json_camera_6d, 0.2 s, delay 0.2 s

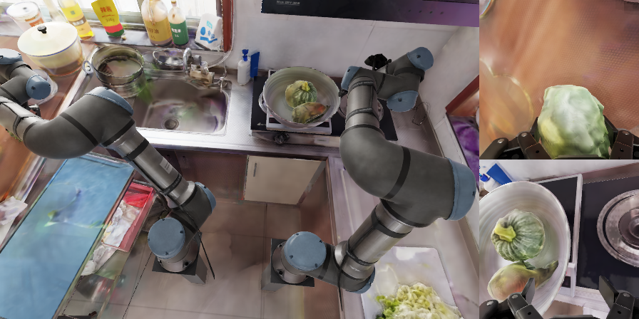R 447 -260 1071, -34 15 93, 94 14 32, 87. L -902 -131 1060, -38 70 60, 70 -21 69, 80. Camera 1055, 2 -51 -86
{"right": {"position": [0.447, -0.260, 1.071], "rotation": [0.087, -0.978, 0.187, 0.937, 0.144, 0.317], "gripper": 0.087}, "left": {"position": [-0.902, -0.131, 1.060], "rotation": [-0.607, -0.684, 0.404, 0.695, -0.211, 0.687], "gripper": 0.080}}

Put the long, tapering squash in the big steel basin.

{"right": {"position": [0.448, -0.260, 1.071], "rotation": [0.088, -0.978, 0.187, 0.937, 0.145, 0.318], "gripper": 0.088}, "left": {"position": [-0.875, -0.142, 1.007], "rotation": [-0.607, -0.682, 0.407, 0.697, -0.212, 0.685], "gripper": 0.040}}
